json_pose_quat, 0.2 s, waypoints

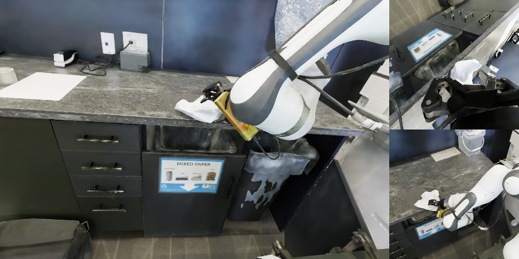R 573 257 61, 62 42 -66, 22 72 66, 85. Camera 11 394 344, 83 -14 -54, -9 -99 12
{"arm": {"position": [0.573, 0.257, 0.061], "rotation": [0.275, 0.218, 0.885, 0.304], "gripper": 0.085}}

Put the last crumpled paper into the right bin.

{"arm": {"position": [0.577, 0.258, 0.056], "rotation": [0.282, 0.215, 0.885, 0.303], "gripper": 0.044}}
